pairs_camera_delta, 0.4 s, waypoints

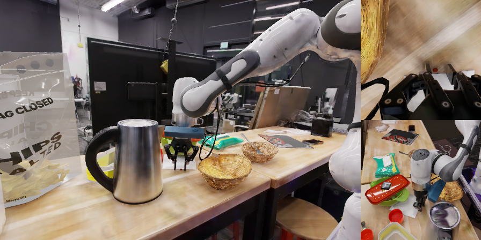R 0 188 722, -5 99 14, -100 -6 5, 34. Camera 323, 4 -98 -17

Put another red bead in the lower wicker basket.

position x=+6 y=+3 z=+3 rotation rx=+1.5 ry=+0.4 rz=-1.0 grip=-1
